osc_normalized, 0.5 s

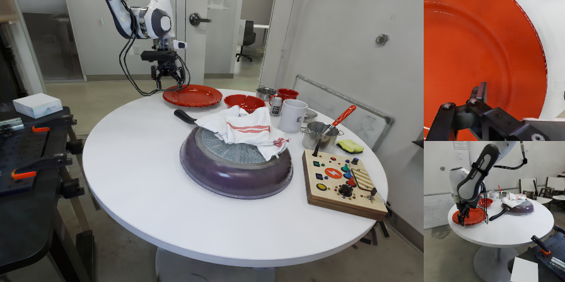R 572 330 34, 7 -6 -100, -79 61 -9, 88. Camera 315 -607 365, 39 76 -52, 90 -42 7

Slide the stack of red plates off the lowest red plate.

[-0.001, 0.003, -0.018, 0.000, 0.000, 0.000, -0.99]
